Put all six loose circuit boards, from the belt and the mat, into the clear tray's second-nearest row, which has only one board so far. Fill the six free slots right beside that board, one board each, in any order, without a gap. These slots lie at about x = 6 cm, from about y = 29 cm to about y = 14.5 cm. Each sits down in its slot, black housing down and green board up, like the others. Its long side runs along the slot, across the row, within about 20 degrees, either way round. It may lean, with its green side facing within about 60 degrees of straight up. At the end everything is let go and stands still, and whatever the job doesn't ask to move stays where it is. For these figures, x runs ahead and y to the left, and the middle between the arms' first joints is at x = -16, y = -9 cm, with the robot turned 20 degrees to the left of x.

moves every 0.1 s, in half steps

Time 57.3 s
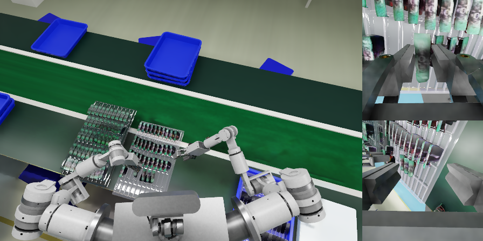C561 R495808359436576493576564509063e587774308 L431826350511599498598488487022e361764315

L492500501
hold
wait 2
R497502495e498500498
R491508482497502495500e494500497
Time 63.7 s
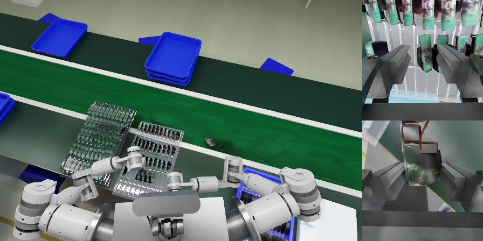C561 R492840298500600500589500545046e563766316 L436831349493600502597508476038e376764319

L623494494487492453500e515520468
L664478500486486435500e522526455
L679452519488480423500e523530443
L669430546490472421500e526530437
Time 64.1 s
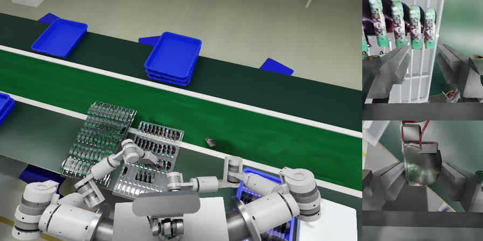C561 R492840298500600500589500545046e563766316 L470824352541591496590459488038e380769310

L637418567492466426500e528528438
L597420579496466435500e526524441
L555436574500470451500e520518451
L525464549501480472500e513510470
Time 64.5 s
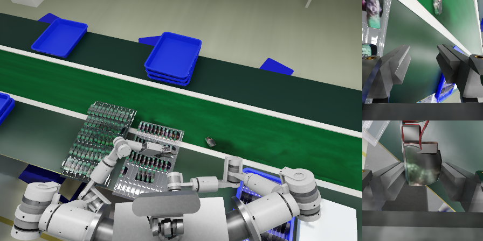C561 R492840298500600500589500545046e563766316 L487810366573568506568427505038e385774300

L507488519500492490500e506504489
hold
hold
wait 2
R498502500497502504500e510504502
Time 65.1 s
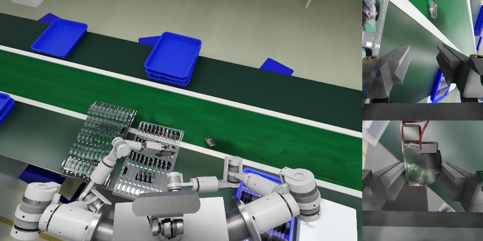C561 R492840298500600500589500545046e563766316 L488808368576565509564424507038e385774298

R495500505487504508500e528510504
R491496519475508514500e551514510
R485490542468516525500e575520514
R482478574468522533500e597520516
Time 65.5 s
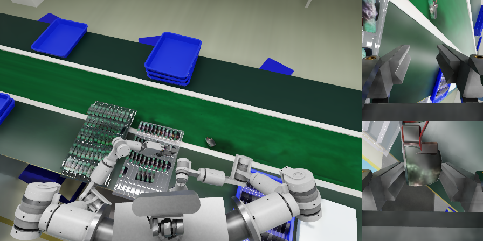C561 R489839302489598484590517539046e573769318 L488808368576565509564424507038e385774298

R490466614473528540500e609518514
R502454652482530546500e618512511
R523444680493532545500e618506507
R544438692503532541500e611500504
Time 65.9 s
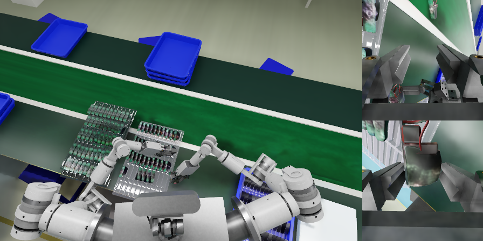C561 R489830331455586478585549518046e595771321 L488808368576565509564424507038e385774298

R556438679511530534500e597496502
R555448645510524524500e575494500
R540466588508514513500e545494499
R517486535503506507500e521498497
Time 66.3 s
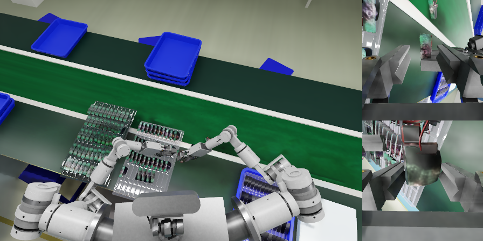C561 R500819361437577493577564509046e611770321 L488808368576565509564424507038e385774298

R505498507
hold
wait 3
R492494501
R484492501
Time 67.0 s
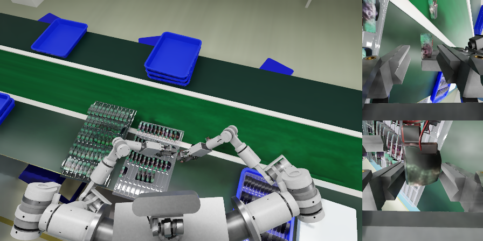C561 R499818361436577493576564508046e611770321 L488808368576565509564424507038e385774298

R482492499
R484490499
R486492500
R486494500
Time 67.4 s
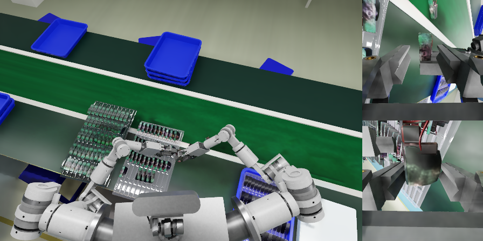C561 R496817361436577493576564509046e608770322 L488808368576565509564424507038e385774298

R490494500
R486490500
R480484499
R478480498
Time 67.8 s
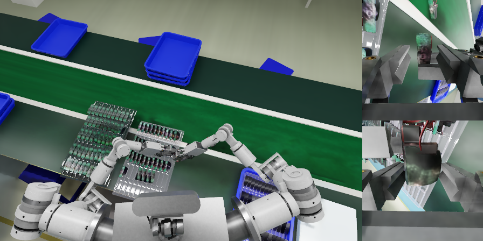C561 R492814361436577493576564508046e605769323 L488808368576565509564424507038e385774298

R478480498
R488490498
R496496499
hold
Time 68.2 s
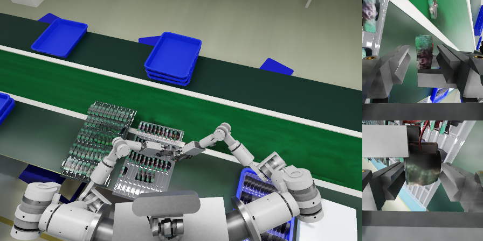C561 R490812361436576492576565508046e603769324 L488808368576565509564424507038e385774298

hold
L500498500500500500495
L502498500500500500495
L500500500500500500495e482498509
L500498500500500500489e480498509
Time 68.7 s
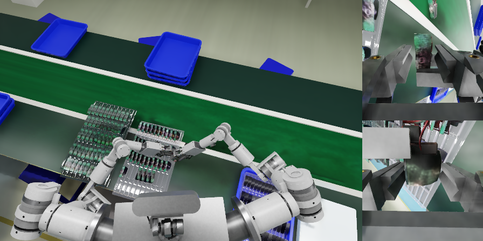C561 R490812361436576492576564508046e603769324 L488808368576565509564424508033e384774299

L498500500500500500495
L500500500500500500489
L500500500500500500489
L500500500500500500495
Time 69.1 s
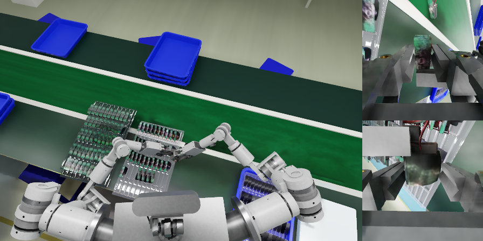C561 R490812360436577492576564508046e603769324 L488808368576565509564424508023e384774299

L500500500500500500489
R500500500500500500519 L500500500500500500495
R500500500500500500519 L500500500500500500495
R511492498500500500515 L500500500500500500495
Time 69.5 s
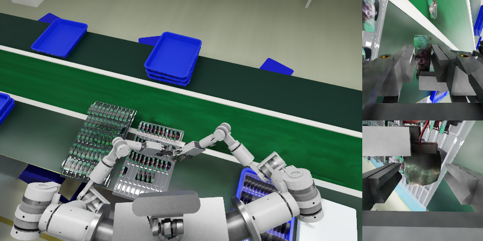C561 R490812360436577493576564509061e603769324 L488808368576565509564424508022e383774299

R519486497500500500505 L500500500500500500505
R525486498
R525486496
R523486496
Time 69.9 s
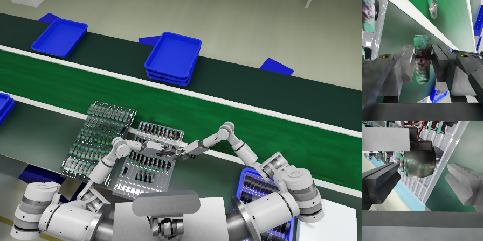C561 R494809360436577493576564509063e606769325 L488808368576565509564424507022e383774300

R512492498
R504498501
hold
hold
L489506494501504504500e491498505
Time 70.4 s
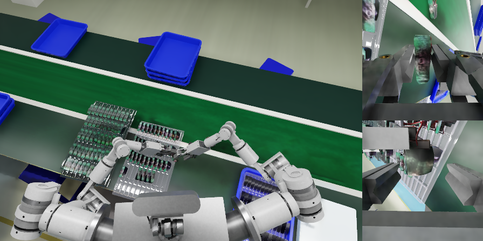C561 R496808360436577493576564509063e608769325 L488808368575565509565424507022e382774300

L455522478501510518500e468492521
L407544461502518539500e441484539
L356560450503524555500e421474552
L315564452502522565500e410464556
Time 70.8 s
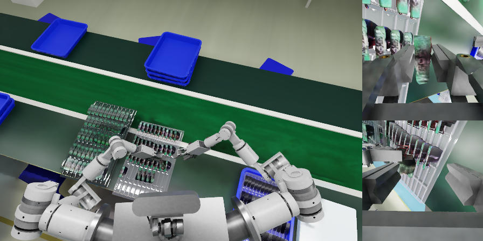C561 R496808360436577493576564509063e608769325 L465818359553585500585447497022e370770308

L288556459503518569500e406458554
L290540468504516565500e416456545
L321522479503512553500e434460534
L386508490503506533500e458474520
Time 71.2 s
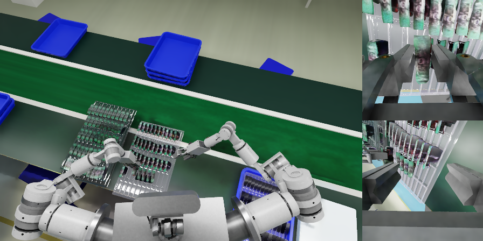C561 R496808360436577493576564509063e608769325 L429825353516599498598484487022e355762316

L454502497500502512500e483490507
L492500501
hold
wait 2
R507512509503498496500e499498504
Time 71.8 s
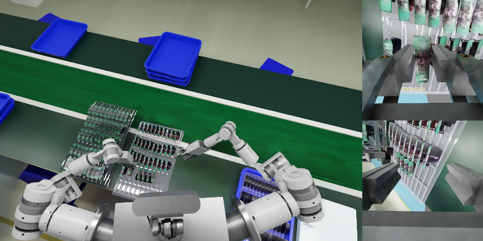C561 R496808360436577493576564509063e608768325 L423826352510600499599490486022e353761317

R530544539508494485500e495490519
R565582575517488470500e492480537
R598604605521484457500e489470553
R630608620519480448500e486464563
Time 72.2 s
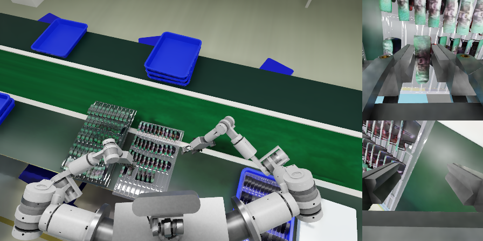C561 R508823373453588497586547521063e606765331 L423826352510600499599490486022e353761317

R656596625515478446500e485458565
R666574616513478447500e488458561
R658550599508480453500e489460553
R630528572502486462500e491466541
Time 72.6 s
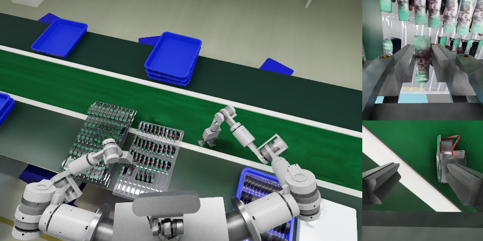C561 R545841398493600500591506541063e604757344 L423826353510600499599490486022e353761317

R582510544502492476500e494478525
R532500517501496492500e498492510
R506500503
hold
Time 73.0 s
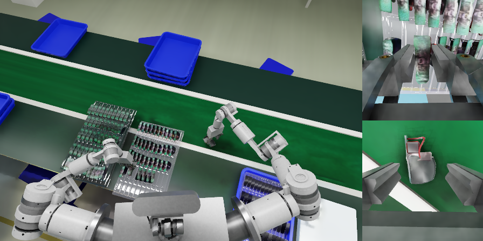C561 R553842402500600500590500543063e604754346 L423826353510600499599490486022e353761317

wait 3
R501506494500498500500 L500510502
R504510488500496500500 L502520502
R507512485500494500500 L504526503
R507512485500494500500 L504526503
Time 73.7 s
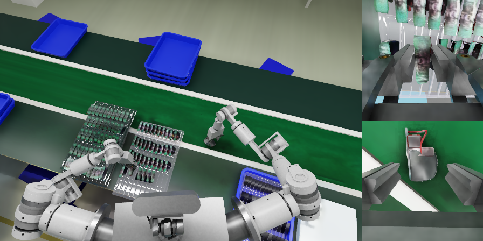C561 R553843400500600500589500546063e605755345 L424829353510599498599490487022e353761316

R504518490 L502524502
R500524498 L502524502
R500524500 L502526500
R500522500 L500526500
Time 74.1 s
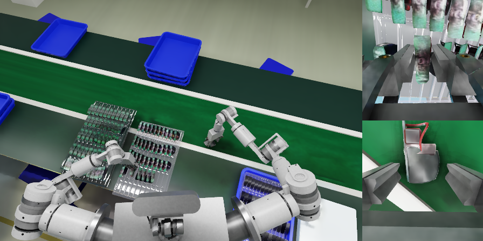C561 R553848400500600500588500547063e605756344 L424835354510599498599490487022e354762315

R500518500500500500495 L500522500501502506500
R500512500500500498495 L502520500502504514500
R500506498500500500495 L506514499504512523500
R500502500500500500489 L506510499508520528500
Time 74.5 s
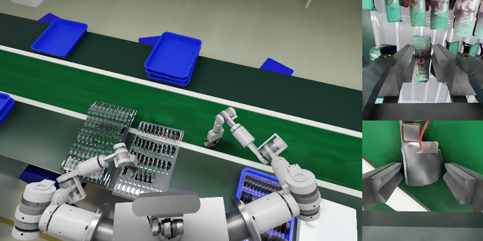C561 R554850399500600500588500547056e604757343 L424839353498600500598502480022e360763318

R500500500500500500489 L506506499506516523514
R500500500500500500489 L506502499503508517509
R500488500500500500489 L504488501501502508506
R500476500500500500495 L502478500
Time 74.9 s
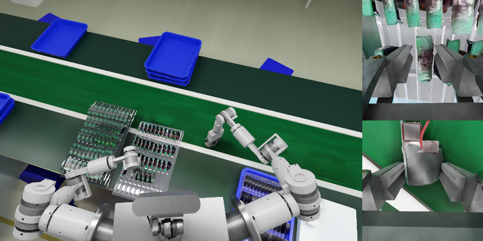C561 R554849399500600500588500547046e604757344 L424838353487599503596513475031e368762321

R502472500500500500489 L504474501
R500472502500500500495 L504472499
R500472502500500500495 L506472499502500498508
R500472500500500500495 L506472499500500498508
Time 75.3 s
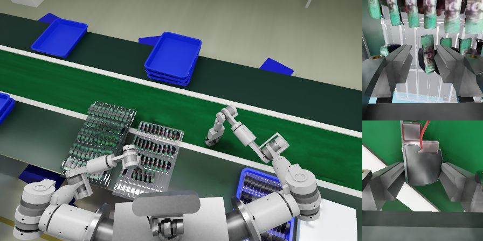C561 R554843399500600500588500547046e605756345 L426832353488599503596513475035e369762322

R500484500500500500505 L504484499500500500507
L502496500
hold
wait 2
L521500497499500494500e505504497
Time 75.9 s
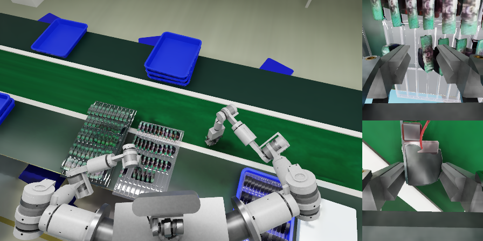C561 R554842399500600500588500548046e606755345 L427831353489599503596512475038e370762322

L572500493494496475500e513514484
L635494494490492452500e524524465
L679476499487486433500e534534451
L698452514488480423500e541538438
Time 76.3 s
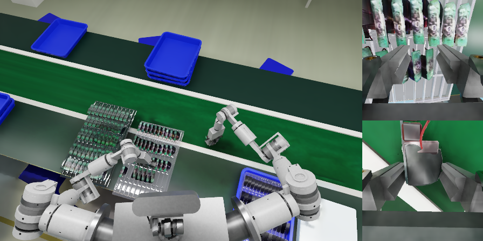C561 R554842399500600500588500548046e606755345 L457827353527596497595473482038e375767315

L685430536490472421500e545538432
L653420555494468424500e544534428
L609424564496466435500e540528431
L567438562496470453500e533520447
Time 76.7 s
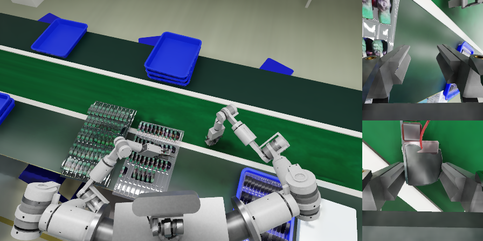C561 R554842399500600500588500548046e606755345 L485811365570571505571430503038e383773302

L532464540496482473500e523510469
L510488516500492490500e508504487
L502498502
hold
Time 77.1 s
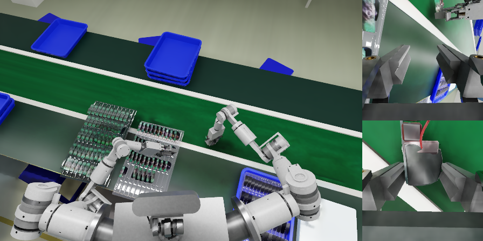C561 R554842399500600500588500547046e606756345 L488808368576565509564424507038e385774298

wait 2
R487500496501502504500e503502496
R450498484501508516500e510510487
R405492464501514531500e520516477
R370480438499520544500e532524467
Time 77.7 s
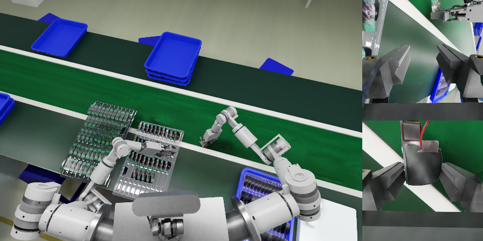C561 R543840396488599502590510542046e608757343 L488808368576565509564424507038e385774298

R350462413494524552500e539526460
R349442392485524554500e540526456
R361426382477522553500e538524455
R389422385474520546500e535520459
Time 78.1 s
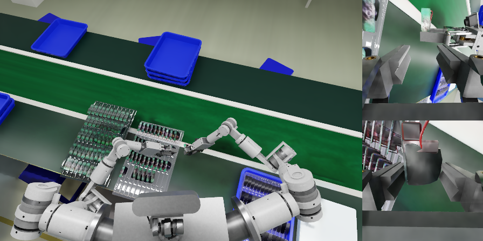C561 R508826372447585497583552519046e616762334 L488808368576565509564424507038e385774298

R418430404476516537500e527514468
R453456438484508522500e517508481
R484484475495502507500e505504493
R499496496
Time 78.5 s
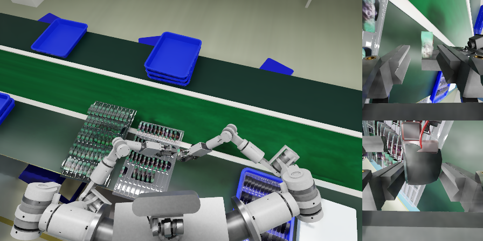C561 R500819361436577493576564509046e619764330 L488808368576565509564424507038e385774298

hold
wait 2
R490498498
R482494499
R482492497
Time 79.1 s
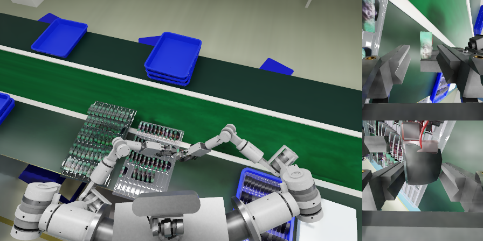C561 R498818361436577493576564509046e618764330 L488808368576565509564424507038e385774298

R484492499
R484494499
R486494500
R490496500
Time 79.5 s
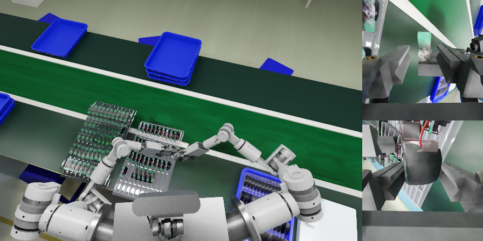C561 R495816361436576493576564509046e615764331 L488808368576565509564424507038e385774298

R486490500
R480484497
R478482496
R478482496
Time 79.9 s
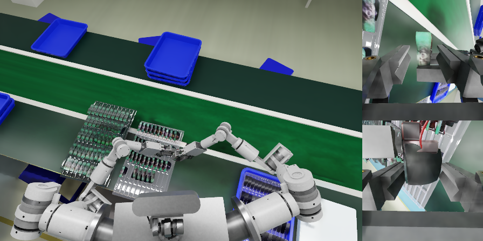C561 R492814361436577493576564508046e612764333 L488808368576565509564424507038e385774298

R486488500
R496496501
hold
hold
L500500500500500500495
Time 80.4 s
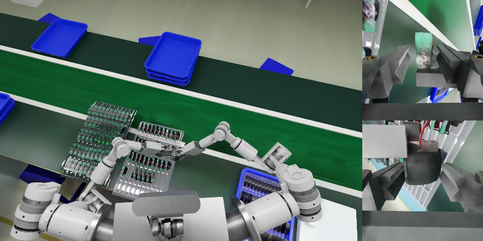C561 R490812361436576493576564509046e611764333 L488808368576565509564424507038e385774298

L502498500500500500495
L500500500500500500495e482496511
L500500500500502500489e482496511
L498500502500502500495
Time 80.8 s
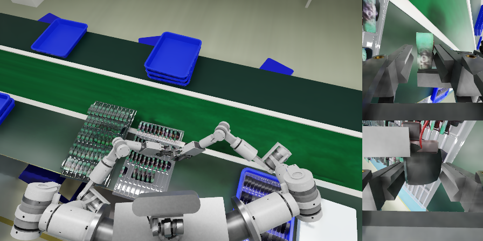C561 R490813360436576493576564509046e611764333 L488808368576565509564424507026e383774299

L502498500500500500489
L500500498500500500489
L500500500500500500495
R500500498500500500519 L500500500500500500489
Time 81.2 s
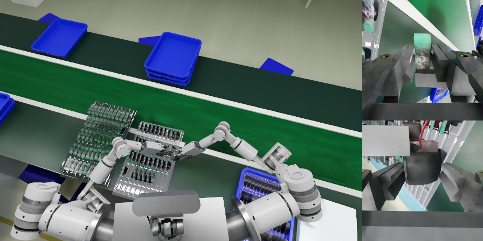C561 R490813360436577493576564509048e611764333 L488808368576565509564424507022e384774299

R500500498500500500519 L500500500500500500495
R509492497500500500515 L500500500500500500495
R519486497 L500500500500500500495
R525484498 L500500500500500500505
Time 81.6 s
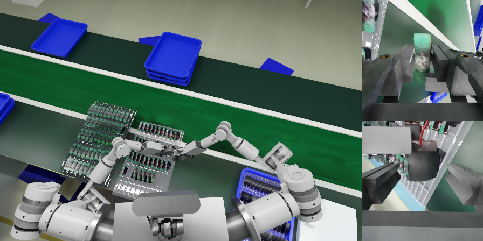C561 R492811360436577493576564509063e613763334 L488808368576565509564424507022e383774299

R525484496
R523486496
R512492498
R504498499
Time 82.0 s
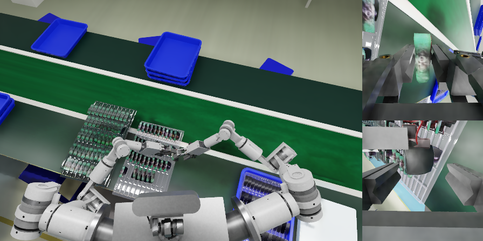C561 R496808360436577493576564509063e616763334 L488808368576565509564424507022e383774300

hold
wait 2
L487508494499502506500e491498505
L451526478501510520500e468492521
L397548463503520541500e437484540
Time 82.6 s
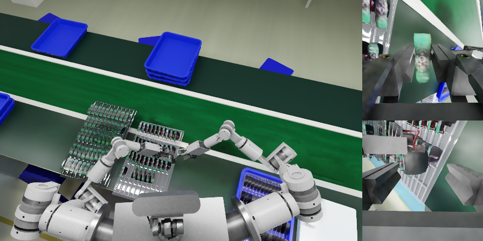C561 R495808360436577493576564509063e616763333 L481812365569572505572431503022e378772303

L341564454503524557500e414472555
L296564457503522569500e403462559
L269556462502520573500e404454555
L271536473503516569500e411452546
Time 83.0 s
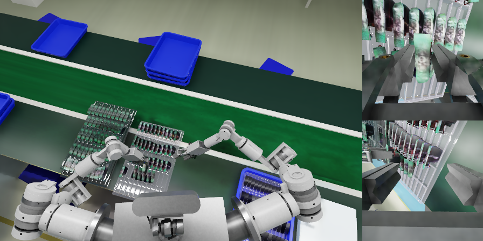C561 R496808360436577493576564509063e616763333 L444823356532595498594468491022e362766313

L306518483503508557500e429458535
L376504492502504535500e456472519
L452500498502502514500e483490507
L490500500
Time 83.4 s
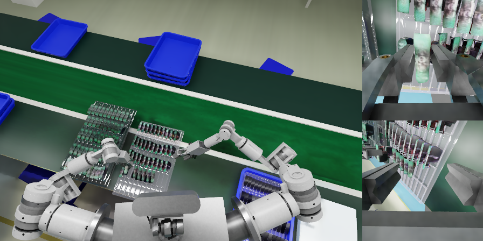C561 R496808360436577493576564509063e616763333 L417826354505600499599495487022e352760317

hold
hold
hold
L500510502
L499520504
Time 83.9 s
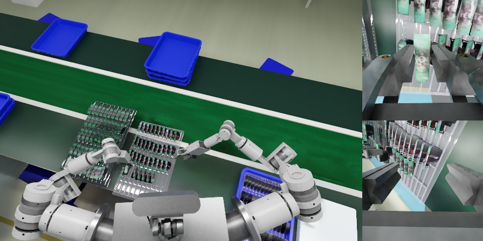C561 R496808360436577493576564509063e616763333 L417827354505600499599495487022e352760317

L499524504
L499526504
L499526504
L500526502
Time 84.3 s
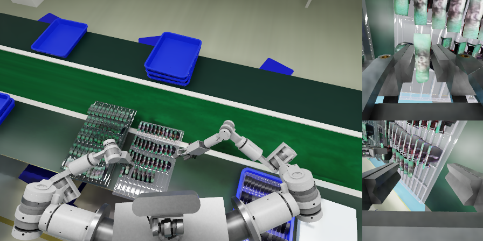C561 R496808360436577493576564509063e616763333 L417831355505600499599495487022e351761316

L500526500
L500524500
L498522500500502502500
L498518500499506504500
